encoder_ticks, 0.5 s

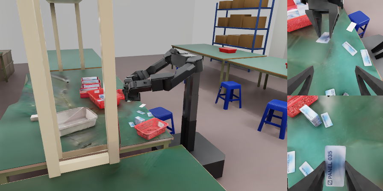R joints -52 21 58 -75 -58 25 55, 518 6 133, 21 64 -74, 92 -38 -6, 34. L joints 78 -28 -84 46 22 -82 21, 517 129 180, -20 -76 -62, -97 25 0, 75. Camera 982 1690 807, -32 -88 -34, -94 34 0
1452,2290,2705,1194,1384,2331,2668,34,2932,1734,1089,2576,2304,1121,2292,75

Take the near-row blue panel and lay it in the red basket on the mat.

1446,2255,2703,1210,1417,2375,2653,24,2950,1773,1039,2545,2236,1133,2389,76
